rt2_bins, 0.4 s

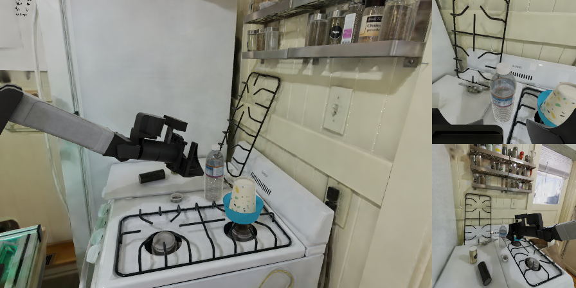R 526 85 160, 94 15 -29, 16 -99 1, 74. Camera 232 -559 482, 47 82 -32, 87 -48 5

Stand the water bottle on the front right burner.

0 169 137 120 129 127 132 0
